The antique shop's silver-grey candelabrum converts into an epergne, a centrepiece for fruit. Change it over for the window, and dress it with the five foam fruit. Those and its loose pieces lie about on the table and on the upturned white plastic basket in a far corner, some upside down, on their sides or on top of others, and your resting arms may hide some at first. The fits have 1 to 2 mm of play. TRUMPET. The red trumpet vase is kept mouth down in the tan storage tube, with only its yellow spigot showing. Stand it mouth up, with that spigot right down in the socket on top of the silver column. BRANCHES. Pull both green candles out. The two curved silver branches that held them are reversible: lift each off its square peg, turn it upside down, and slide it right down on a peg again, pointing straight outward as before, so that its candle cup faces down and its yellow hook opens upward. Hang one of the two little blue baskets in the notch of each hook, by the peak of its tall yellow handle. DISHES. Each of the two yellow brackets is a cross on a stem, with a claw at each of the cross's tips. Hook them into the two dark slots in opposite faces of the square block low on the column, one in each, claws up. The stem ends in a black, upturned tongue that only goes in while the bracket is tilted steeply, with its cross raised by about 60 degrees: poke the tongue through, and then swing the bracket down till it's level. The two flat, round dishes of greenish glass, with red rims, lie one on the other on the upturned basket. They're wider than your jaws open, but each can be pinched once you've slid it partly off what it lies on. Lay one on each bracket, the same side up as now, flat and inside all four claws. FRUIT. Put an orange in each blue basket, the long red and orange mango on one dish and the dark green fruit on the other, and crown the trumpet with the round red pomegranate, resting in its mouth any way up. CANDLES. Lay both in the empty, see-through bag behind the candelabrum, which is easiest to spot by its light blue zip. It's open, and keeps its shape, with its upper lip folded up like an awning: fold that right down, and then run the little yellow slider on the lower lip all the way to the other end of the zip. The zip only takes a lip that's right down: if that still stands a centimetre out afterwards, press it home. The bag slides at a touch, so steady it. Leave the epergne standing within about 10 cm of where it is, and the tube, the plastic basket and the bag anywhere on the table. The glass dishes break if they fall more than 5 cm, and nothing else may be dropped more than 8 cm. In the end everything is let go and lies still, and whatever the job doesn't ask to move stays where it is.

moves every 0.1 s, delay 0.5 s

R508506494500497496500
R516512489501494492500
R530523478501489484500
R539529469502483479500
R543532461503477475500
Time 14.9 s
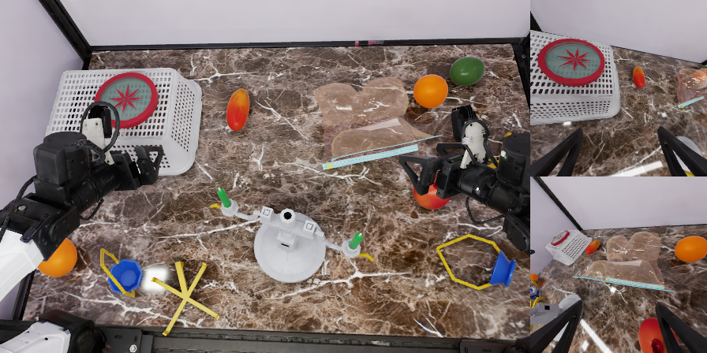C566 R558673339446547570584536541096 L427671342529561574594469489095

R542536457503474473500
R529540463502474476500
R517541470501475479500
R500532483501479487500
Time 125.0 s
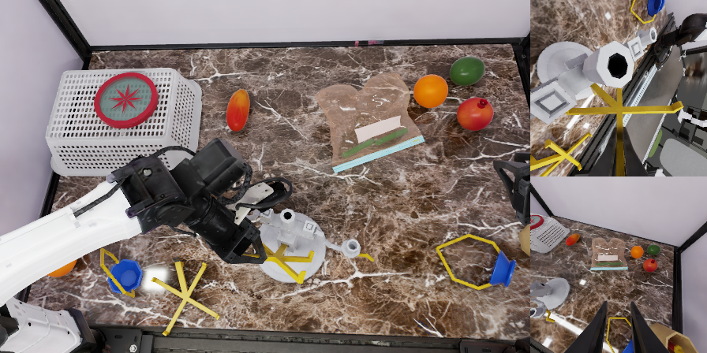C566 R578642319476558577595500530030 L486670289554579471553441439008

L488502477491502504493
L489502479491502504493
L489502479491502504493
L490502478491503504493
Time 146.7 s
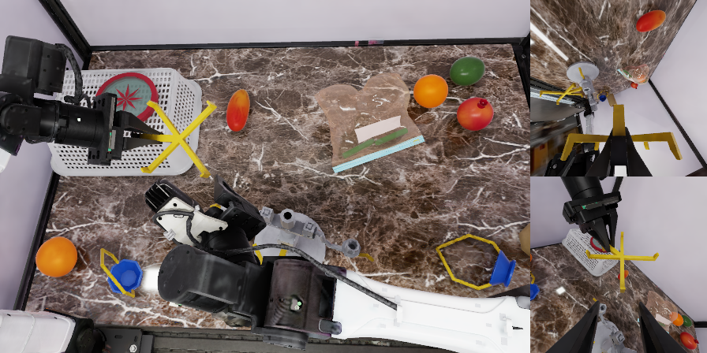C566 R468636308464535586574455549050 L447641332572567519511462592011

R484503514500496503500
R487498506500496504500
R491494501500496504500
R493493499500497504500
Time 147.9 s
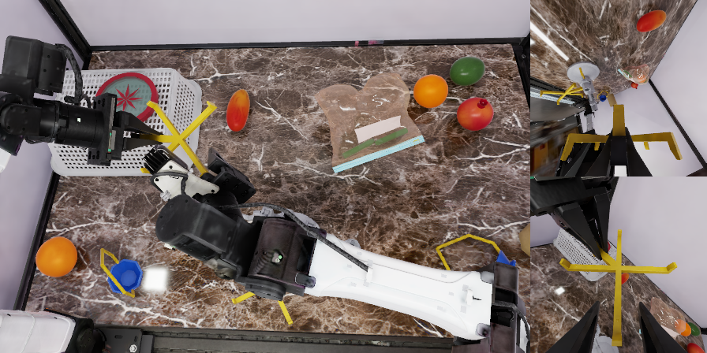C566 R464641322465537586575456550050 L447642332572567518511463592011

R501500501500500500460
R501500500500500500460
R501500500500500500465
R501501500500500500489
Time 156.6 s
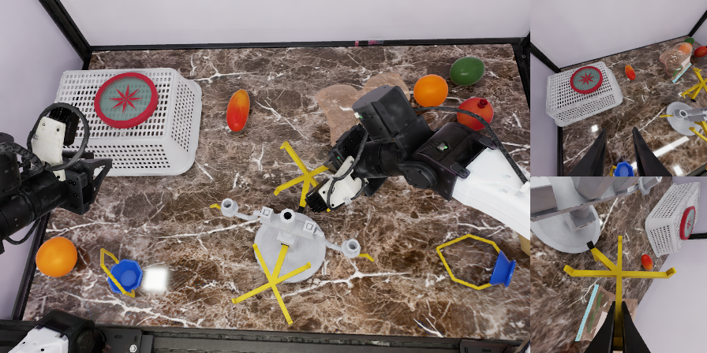C566 R516668331448579531445441559008 L423643325531562572593497463033

hold
hold
hold
hold
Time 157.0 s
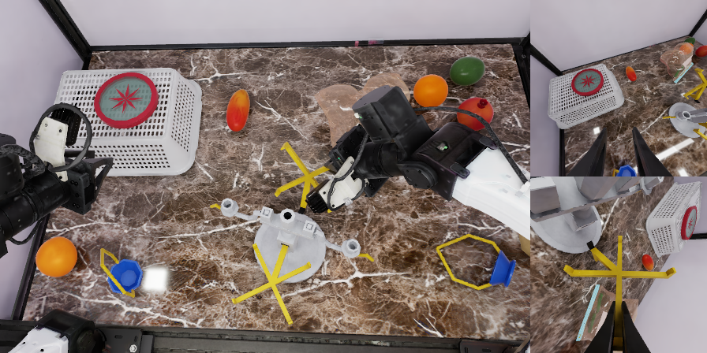C566 R516669331448580531444441559008 L424643325530561574592500462033

hold
hold
hold
hold
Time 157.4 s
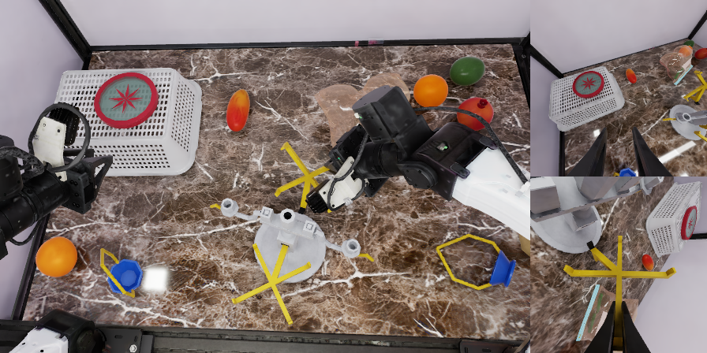C566 R516669331448580531444441559008 L424642326531559575592500462033

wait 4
R494498501501499501493
R488496501502498502493
R488496499502499502493
R488496497
R490496497
R492497498
R494497497
R494497495
R495498493
R495498492
R496498491
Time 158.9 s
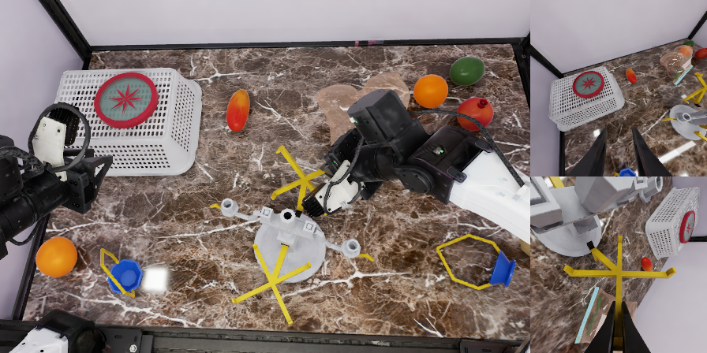C566 R514668330447579530444441558008 L424642326531559575592500462033

R496497491
R497497490
R497496490
R496496489501500501493
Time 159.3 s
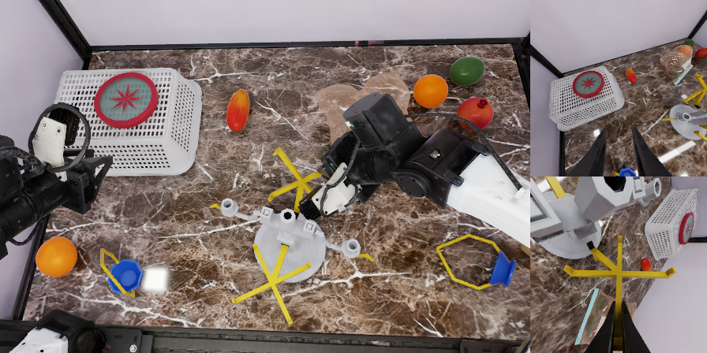C566 R513668328447579531444441558008 L424642326531559575592500462033

R495497488500499501493
R497499491
R498500494
R499500496
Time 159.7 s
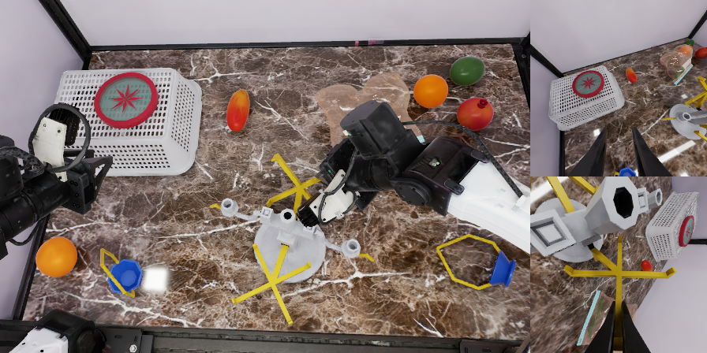C566 R512668326447579531444441558008 L424643326531559575592500462033

R499500496
R499500496
R499500496
R499499497
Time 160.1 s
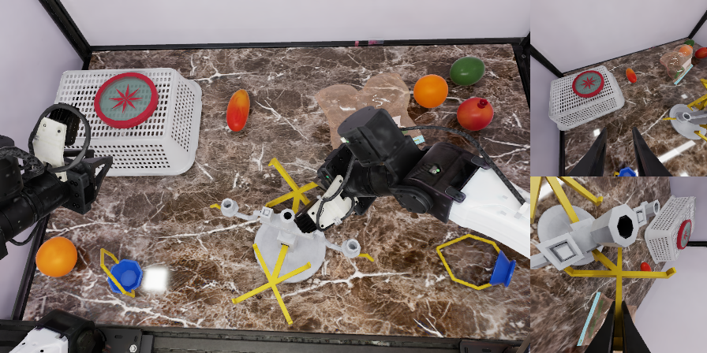C566 R511667323447579531444440557008 L424643326531559574592500462033

R499498499
R499498499
R499498499
R499499499
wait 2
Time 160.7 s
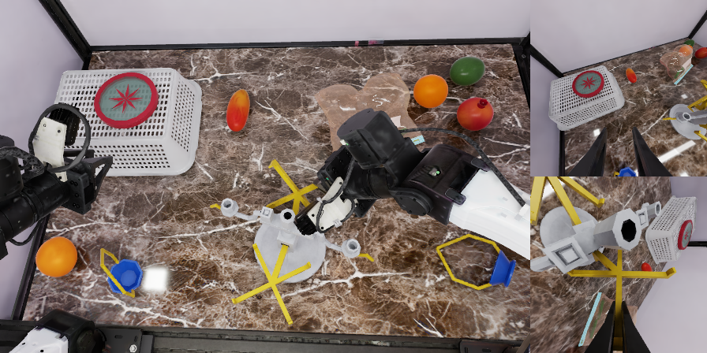C566 R511668323447579530444440557008 L424643326531559574592500462033

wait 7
R499501493498499502493
R498503486496498503493
R498504485493497504493
R497505485489496503493
R497508486484495504493
R497510487480495505493
R498513490475494506493
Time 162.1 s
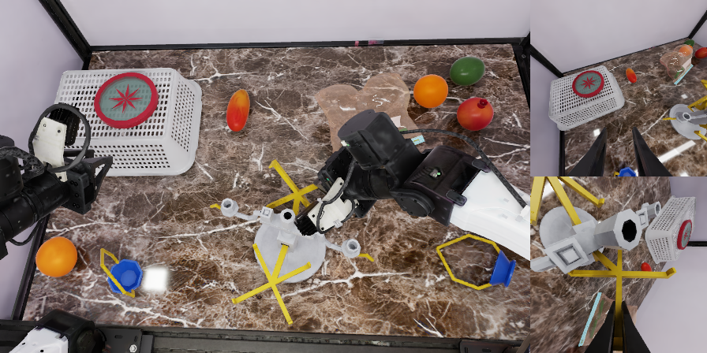C566 R511668322447579531444440557008 L424643326531559574592500462033

R498515492471494507493
R498517494469494507493
R498518494467494508493
R499520495466494508493
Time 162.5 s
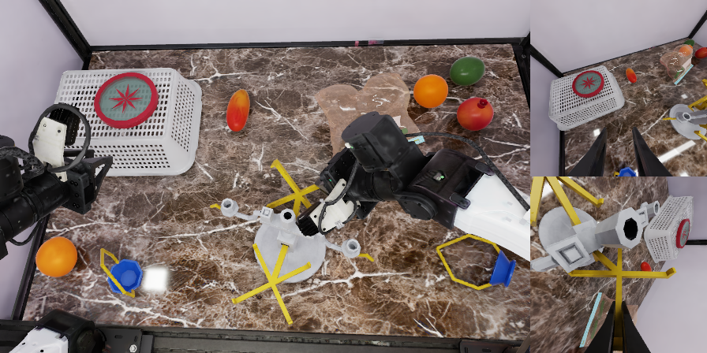C566 R511668322445578531446439558008 L424643326531559574592500462033

R499520497465495509493
R501525500465496508493
R504529502466497506493
R504531503467498506493
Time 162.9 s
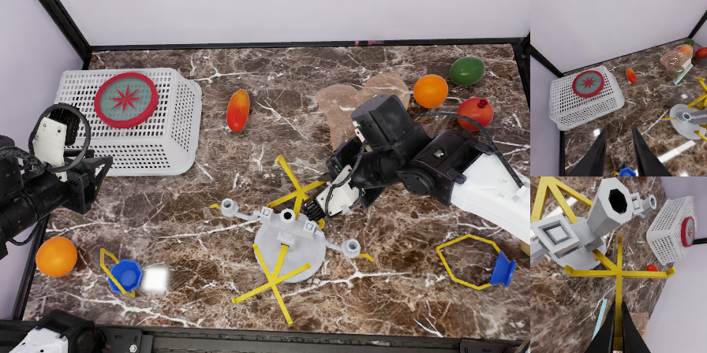C566 R513671326440578518450446568008 L424643326531559574592500462033

R504532504469499506493
R503531504472499506493
R503531506474499506493
R502531505476499505493
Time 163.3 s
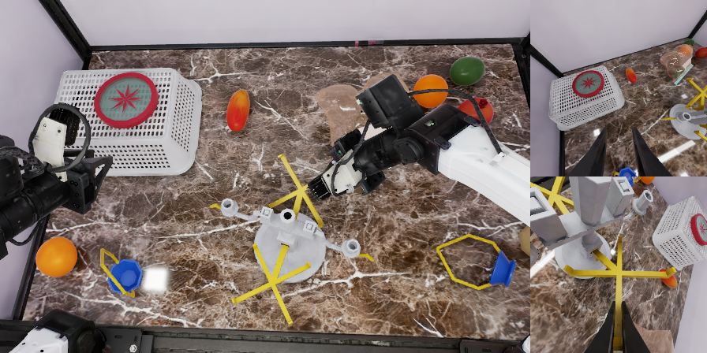C566 R513677329434575498453461579007 L424643326531559574592500462033

R502530506478499505493
R500523505481499507493
R499516504482499508493
R499511503488500506493
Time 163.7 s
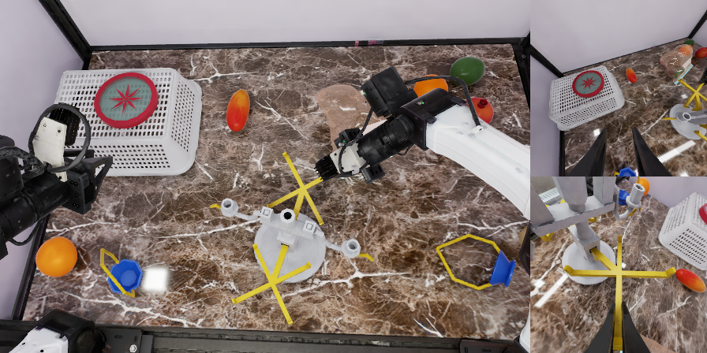C566 R515684332428566481457479588007 L424643326531559574592500462033

R499507503492500504493
R499504503495500503493
R499504503495500503493
R499504503495500503493
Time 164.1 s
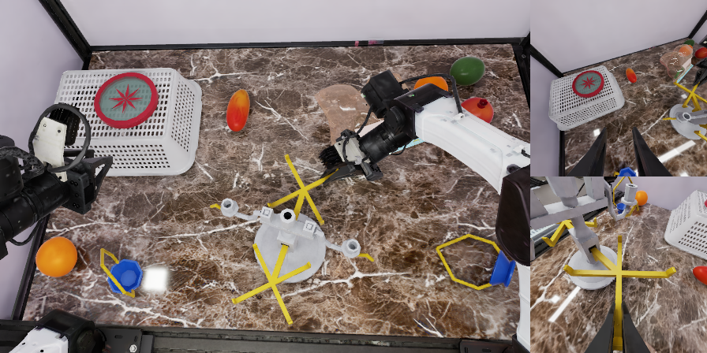C566 R515689333423556468458494590007 L424643326531559574592500462033

R499504503495500503493
R499504502496500503493
R499502502497500502493
R499501502
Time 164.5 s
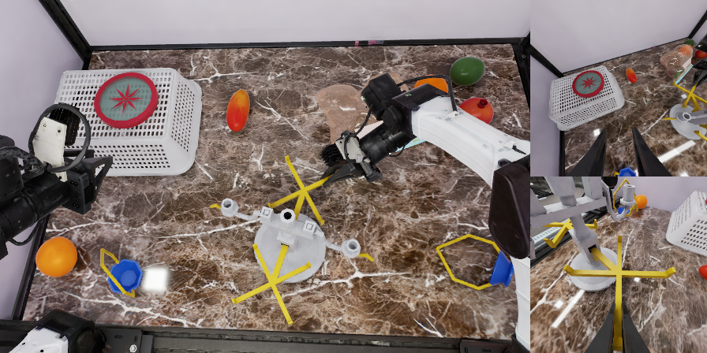C566 R515691333422553466458497591007 L424643326531559574592500462033

hold
hold
hold
hold
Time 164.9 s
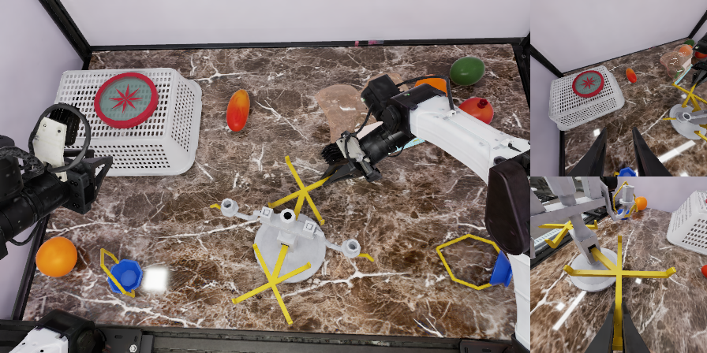C566 R515692333422550464458499591007 L424643326531559574592500462033

hold
R499499501500501501523
R499499501500501501523
R499500501500501501520
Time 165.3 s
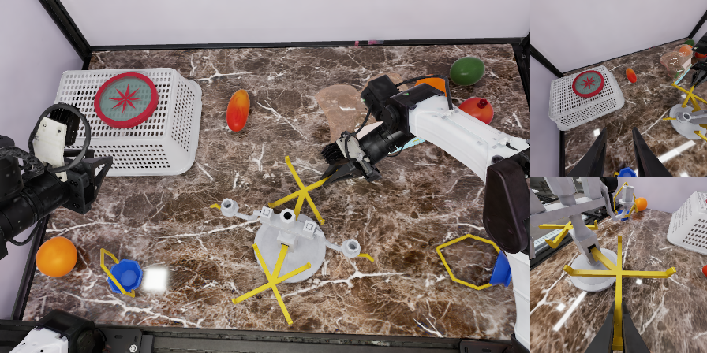C566 R515692334421550463457500590007 L424643326531559574592500462033

R502502498
R503503496498500498500
R504503496498500497500
R504503496498500497500
R503503496
R503503496
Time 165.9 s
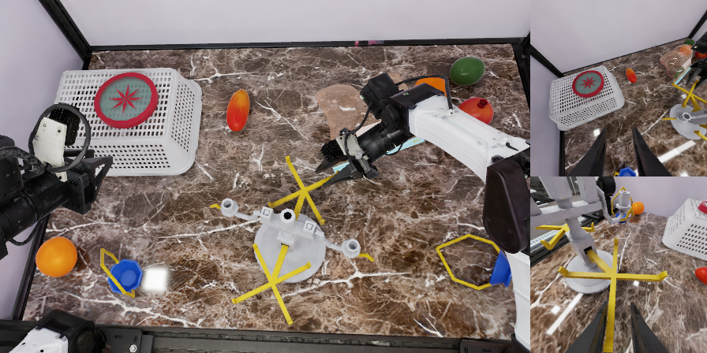C566 R514691335420548465458497591029 L424643326531559574592500462033

R503503497
R503503497
R502503498
R502502499
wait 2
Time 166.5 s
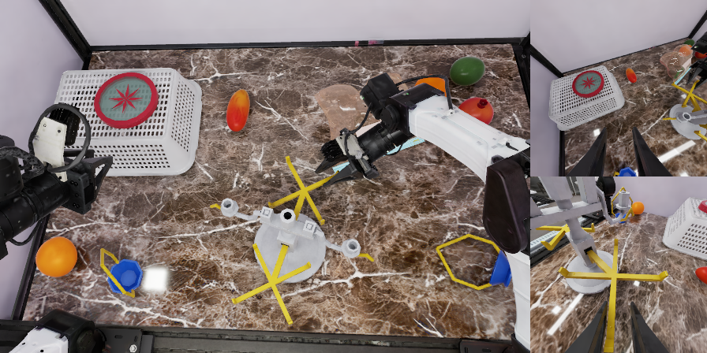C566 R514691335420548464458498591029 L424643326531559574592500462033

hold
hold
hold
hold
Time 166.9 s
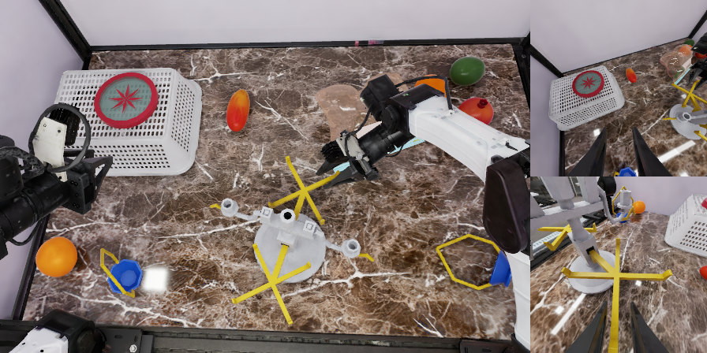C566 R514691334420548463458500591029 L424643326531559574592500462033

hold
R507494504501500501513
R515489508501500501513
R521485511501499501508
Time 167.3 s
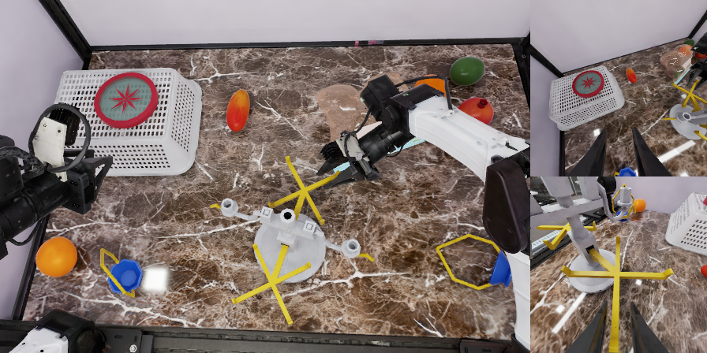C566 R514692334421549464458500591029 L424643326531559574592500462033

R526480516
R515475509501500497500
R503476497499499492500
R484469485500502481500
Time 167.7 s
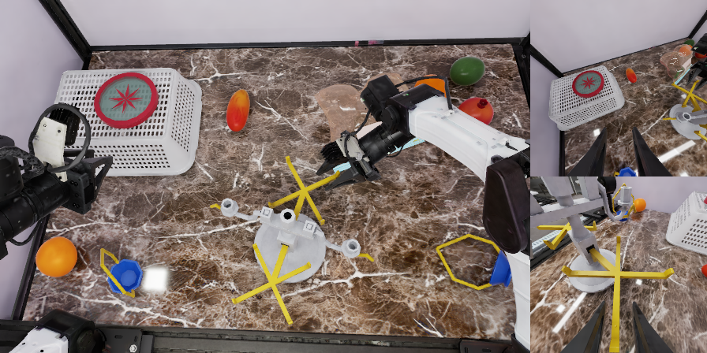C566 R515692334421549463458501591038 L424643326531559574592500462033

R470458479503506473500
R457451483508516472500
R453444491514526474500
R455439500516536482500
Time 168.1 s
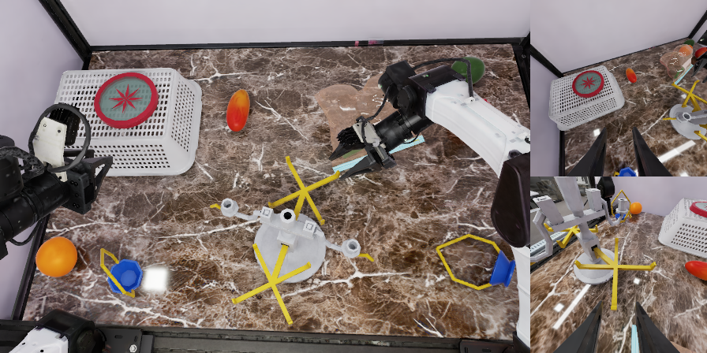C566 R521685338421550465459499591042 L424643326531559574592500462033

R455436511518543490500
R453442506515546496500
R450445497512547501500
R452463479506541501500
